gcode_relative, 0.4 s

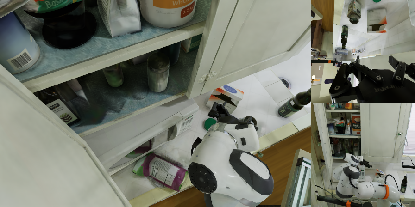R 441 -160 363, -12 -85 -52, 99 -14 0, 88. Camera 538 224 1006, 22 -38 -90, -87 -49 0

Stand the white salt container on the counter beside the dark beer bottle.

G91 G1 X43.7 Y28.7 Z27.4 A1.6 B-0.4 C7.2 S87.9
